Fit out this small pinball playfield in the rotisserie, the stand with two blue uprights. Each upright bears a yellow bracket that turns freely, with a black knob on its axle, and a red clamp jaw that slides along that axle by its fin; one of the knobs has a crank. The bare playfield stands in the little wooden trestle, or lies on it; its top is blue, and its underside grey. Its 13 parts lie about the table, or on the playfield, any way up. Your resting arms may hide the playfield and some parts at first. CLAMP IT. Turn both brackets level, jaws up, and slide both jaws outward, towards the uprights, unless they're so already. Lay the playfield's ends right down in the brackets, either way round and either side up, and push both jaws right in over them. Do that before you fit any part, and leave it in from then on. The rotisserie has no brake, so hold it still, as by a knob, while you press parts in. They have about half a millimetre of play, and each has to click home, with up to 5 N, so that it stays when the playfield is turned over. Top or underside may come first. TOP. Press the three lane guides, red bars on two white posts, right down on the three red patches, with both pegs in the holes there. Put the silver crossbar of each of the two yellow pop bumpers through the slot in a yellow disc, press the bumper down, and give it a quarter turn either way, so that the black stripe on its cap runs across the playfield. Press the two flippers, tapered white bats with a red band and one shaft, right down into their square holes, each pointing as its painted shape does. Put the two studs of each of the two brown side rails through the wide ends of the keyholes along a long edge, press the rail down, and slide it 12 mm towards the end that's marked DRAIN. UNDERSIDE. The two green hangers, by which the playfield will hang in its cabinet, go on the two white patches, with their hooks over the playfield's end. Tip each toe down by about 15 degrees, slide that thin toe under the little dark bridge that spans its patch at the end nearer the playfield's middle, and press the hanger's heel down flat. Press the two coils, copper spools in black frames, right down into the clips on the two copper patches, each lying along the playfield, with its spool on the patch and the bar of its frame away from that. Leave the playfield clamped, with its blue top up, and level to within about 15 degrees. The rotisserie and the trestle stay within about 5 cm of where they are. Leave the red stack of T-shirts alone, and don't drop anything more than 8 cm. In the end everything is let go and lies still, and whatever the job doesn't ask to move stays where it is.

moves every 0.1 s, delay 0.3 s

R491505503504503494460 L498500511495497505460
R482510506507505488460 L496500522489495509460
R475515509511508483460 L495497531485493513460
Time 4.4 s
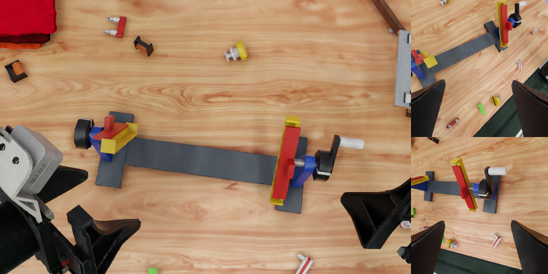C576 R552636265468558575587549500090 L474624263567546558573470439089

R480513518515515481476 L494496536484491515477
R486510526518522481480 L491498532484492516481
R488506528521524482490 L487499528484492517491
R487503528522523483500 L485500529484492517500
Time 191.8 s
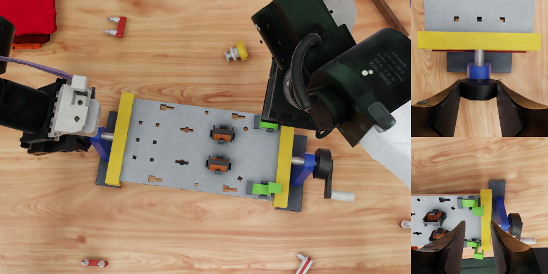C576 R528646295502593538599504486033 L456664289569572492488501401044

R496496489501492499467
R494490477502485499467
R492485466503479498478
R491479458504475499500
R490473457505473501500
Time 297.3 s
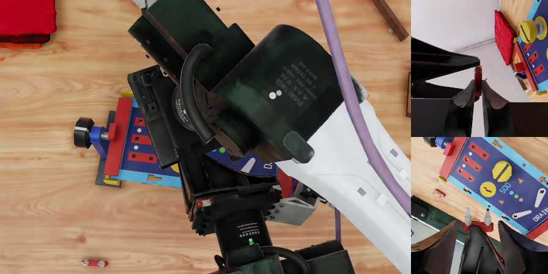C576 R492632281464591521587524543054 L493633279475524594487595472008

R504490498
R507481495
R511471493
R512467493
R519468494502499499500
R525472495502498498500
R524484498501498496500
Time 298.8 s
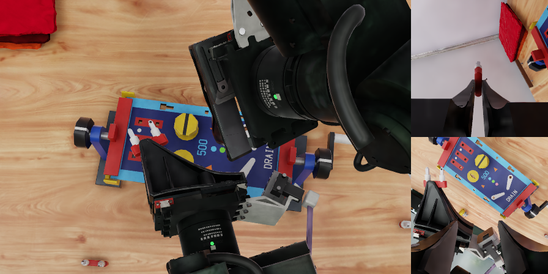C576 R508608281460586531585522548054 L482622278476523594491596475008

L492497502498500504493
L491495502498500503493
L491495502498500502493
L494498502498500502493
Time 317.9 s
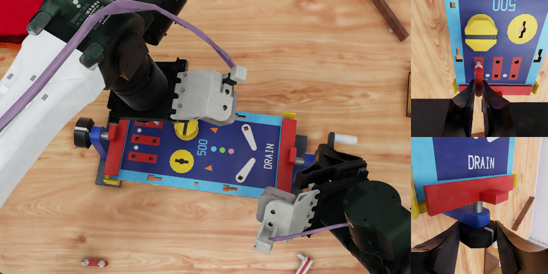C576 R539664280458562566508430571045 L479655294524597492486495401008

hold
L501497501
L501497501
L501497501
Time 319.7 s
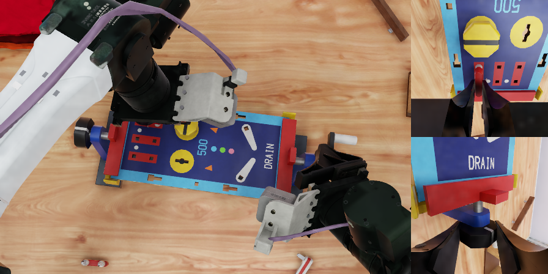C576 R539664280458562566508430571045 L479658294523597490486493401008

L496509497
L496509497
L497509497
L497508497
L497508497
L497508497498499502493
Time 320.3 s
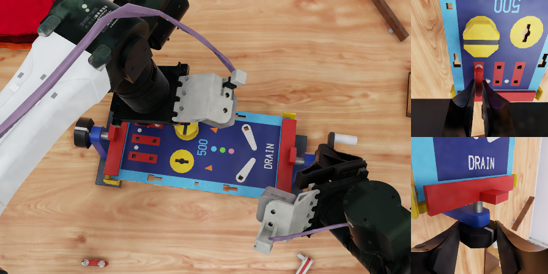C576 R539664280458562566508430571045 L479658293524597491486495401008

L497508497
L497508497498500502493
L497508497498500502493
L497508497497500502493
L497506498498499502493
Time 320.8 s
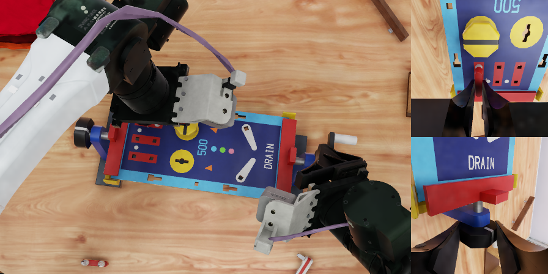C576 R539664280458562566508430571045 L479658293524597492486495401008

L497504499499499501493
L498502500
L499499501500500500493
L499499501500500500517
L500500500500500500517
L500500500500500500515
hold
L501498501
L501498502
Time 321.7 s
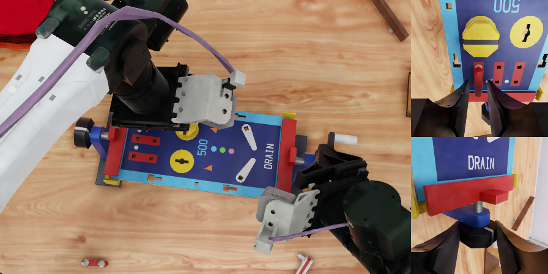C576 R539664280458562566508430571045 L478658293524597491486494401024

L501498502
L501492502
L501486502
R500501500500500500520 L501479502
R500500500500500500520 L500475501
R506491490500500500519 L498473499
R510476484503499501500 L497473497497500502500
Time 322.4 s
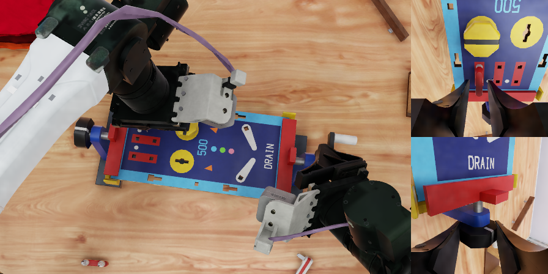C576 R539664280458562566508430571045 L479656294525597493486497401024

R512465477500501503500 L483478488498492503538
R511461474496502504500 L470485479498484504538
R504469484496502503500 L469491478498485504528
R494470495493503506500 L465485480503481502500
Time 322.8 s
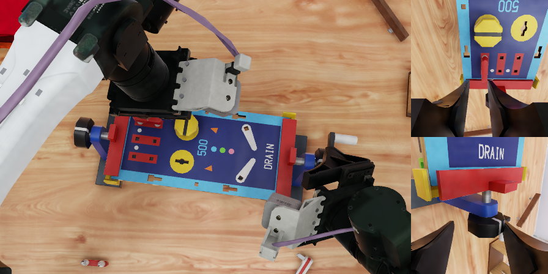C576 R544662273460565564509433574064 L479649295525597494488497401047

R488476502489504507500 L466482484508478500500
R486477507492504508500 L471487486506481501500
R481473510491504511500 L469490486507479501500
R480473510490505513500 L470494487508477500500
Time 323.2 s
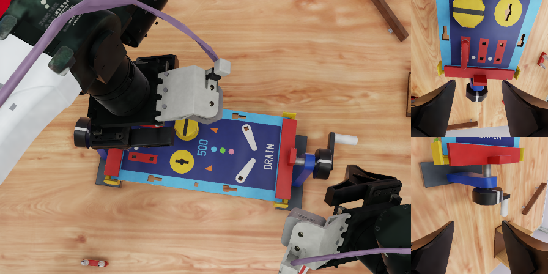C576 R546658268463572558513442580064 L471649287523597493502492400062

R482472511493504512500 L473501487506480501500
R478470513492504514500 L470498488507478501500
R478473510490504514500 L470497492509476500500
R476471511486506515500 L463503489509472500500
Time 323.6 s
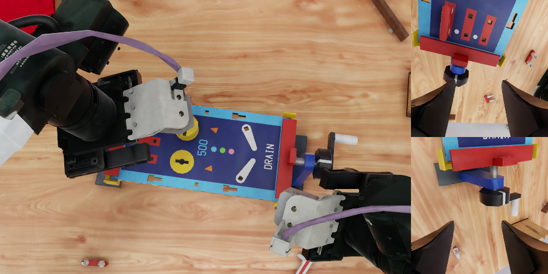C576 R544655268464581546521459589064 L461649278522598499522494403062

R473470512485506516500 L459503488508470501500
R473471511484507516460 L460501492510470500500
R474472509483507516460 L462502496510470500500
R474473508482507516470 L462504496509470500500
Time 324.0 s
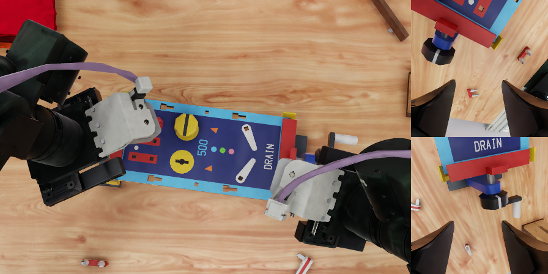C576 R540651269462586534532478592059 L451651272520598508545498411062

R474473508482506516500 L463505496508470501500
R474474507482506516500 L465506495508470501500
R474474507482506517500 L466507494508470501500
R474474507482506517500 L467508493509470501500
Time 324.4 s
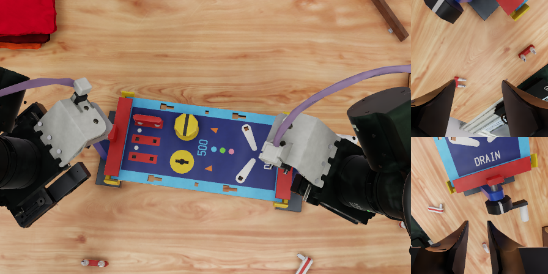C576 R536647270459589520542500591024 L441653269517597517566501425062

R474474507482507517500 L467509493509470501500
R474474507482507517500 L469510493509470501500
R475474506482507517500 L470512493509470501500
R475473507482507517500 L472513496509471501500
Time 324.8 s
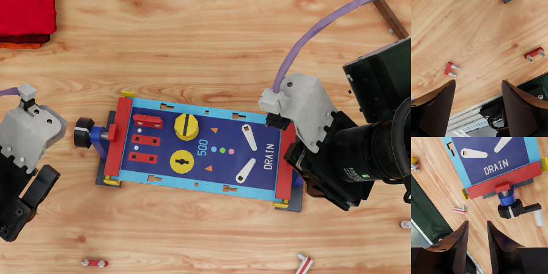C576 R531642270452588502551527581024 L431657263511596525586504449062

R475473507482507517500 L473514498510471501500
R475473507481507517500 L474514502510471501500
R475474507481507517500 L474515505510470501500
R476473507481507518500 L474515510511470501500
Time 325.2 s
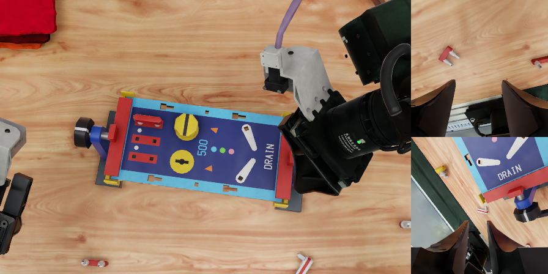C576 R526638271445582487557548567024 L424663258504595531596505474062

R476473507481508518500 L474516513511470501500
R477472506481508518500 L475516515512470502500
R477472507482508518500 L475515516512470502500
R481476507489506516500 L480507516511477502500
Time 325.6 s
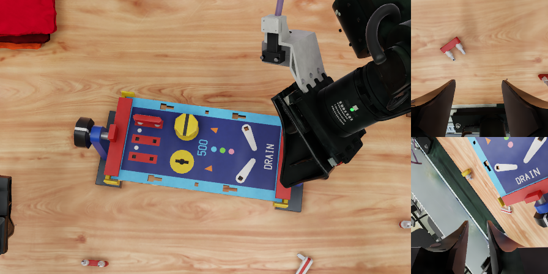C576 R522635272438575476558565550024 L419668257497594535600504497062

R482477507490506515500 L479505515511478502500
R483478508492505515500 L480504515511480503500
R483478510492505515500 L480507512510480503500
R486482511496504514500 L483504510508485503500
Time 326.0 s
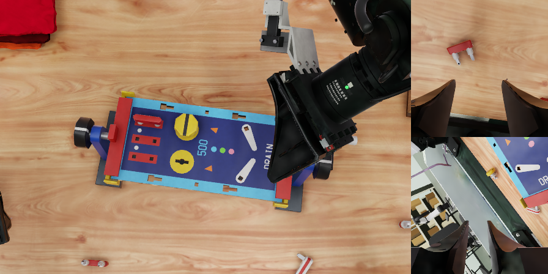C576 R519631271431565468557576530024 L415673259490592538598503520062

R489485510500503512500 L484501510508486503500
R492486509504501511500 L484500510508487504500
R493488509506500510500 L484502508507487504500
R494489509506500510500 L483503507507487503500
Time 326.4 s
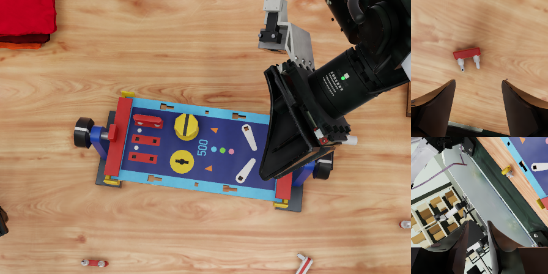C576 R516629272427558464555581518024 L412676260485590540594501534062

R494489510507500510500 L483502507507487503500
R494491509506500509500 L484501508507488504500
R495494508506499507500 L487499507506491504500
R496498506505499504500 L489497507505493504500
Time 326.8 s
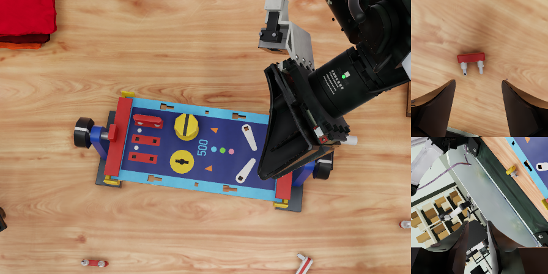C576 R515627272424555465553584516024 L410679260481589541590499543062

R498500504504499502500 L489496507505495504500
R500502502 L490496506504496504500
R500502501 L490496505504496504500
R501502500 L492496504503497504500
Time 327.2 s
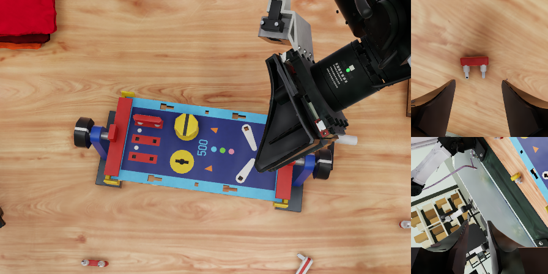C576 R514625273421552467548585520024 L409679261480589542589498546062

R501502500 L494497503502498503500
R501502499 L496498502
hold
hold
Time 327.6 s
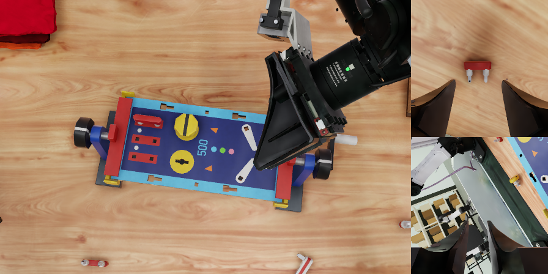C576 R514625274421552467547585521024 L407678262476587544587500549062

hold
hold
hold
hold
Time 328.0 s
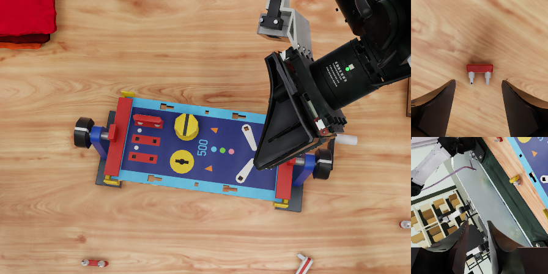C576 R514625274421552467547585521024 L406678262475586544587500549062

L500507501501500500500
L500512503
L499513503
L499513504501499500500
L498509506
L498509506
L499509505
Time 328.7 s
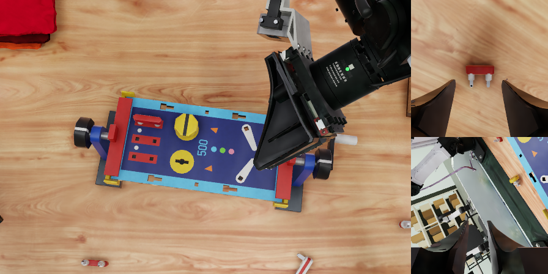C576 R514625274421552467547585521024 L406682262475587543587500549062

L499510504
L498510504
L499507503
L499504503
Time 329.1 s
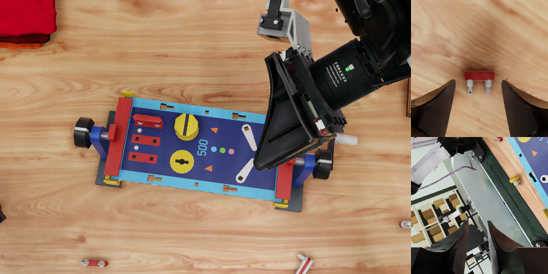C576 R514625274421552467548585521024 L406684263475586544587500550062

L499501503
hold
hold
hold
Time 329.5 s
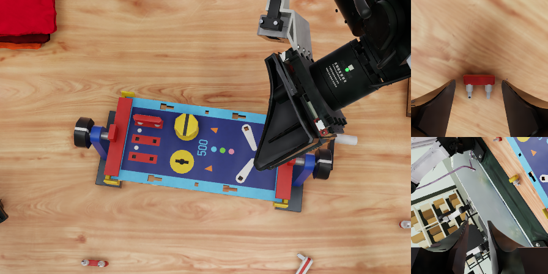C576 R514626274422552467548585521024 L405686264474586545587500550062

hold
hold
hold
hold
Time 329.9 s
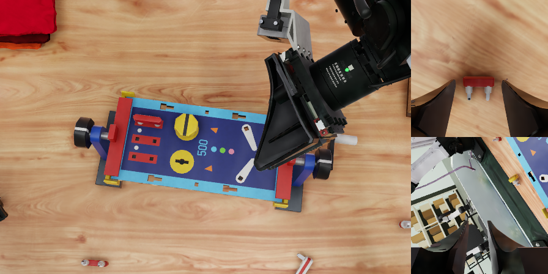C576 R514626274422552467548585521024 L405686264474585545587500550062

hold
L500500499500500500460
L500500499500500500460
L500500499500500500460
L500500500500500500460
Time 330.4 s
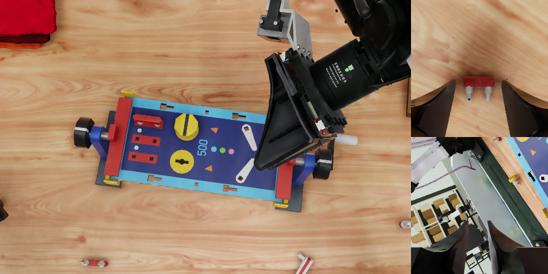C576 R514626274422552467548585521024 L405686264474586545587500550052

L500500500500500500460
L500500500500500500460
hold
hold
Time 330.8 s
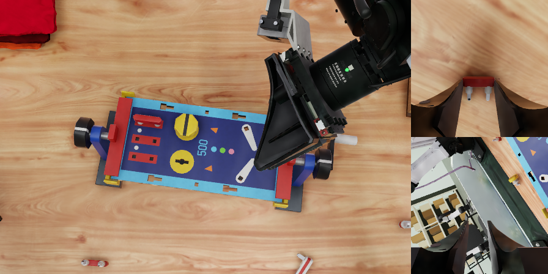C576 R514626274422553467548585521024 L405686264474586545587500550041

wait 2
R490506496 L500486499
R480512492 L501473499
R472517489 L506459499501502499490
R467514490504499502500 L510448502502504499490
R472507495506500503500 L512457500501504498490
R482501502506501503500 L525468495500508496490
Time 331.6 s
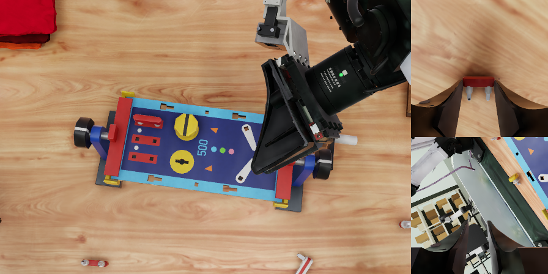C576 R511631270423553464550585516024 L405680264474585546586499550041

R490497506506501503500 L537477492499512495490
R494496505505501503500 L546476493501516494490
R496496503504500502500 L548470496504516494490
R496496502504500502500 L546468498505515493490
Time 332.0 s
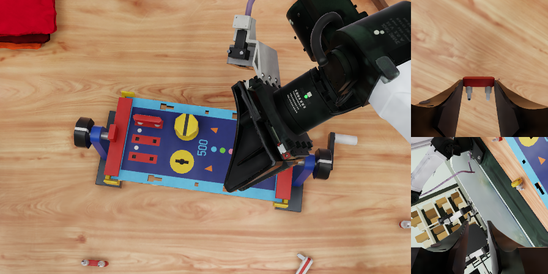C576 R506633269423553465550585518024 L409671264477584550589498546041

R497495501504499502500 L547469498505515493490
R497495501504499502500 L532478497503510494490
R498496500503499501500 L533478497503510495490
R498496500 L534476497504511495490
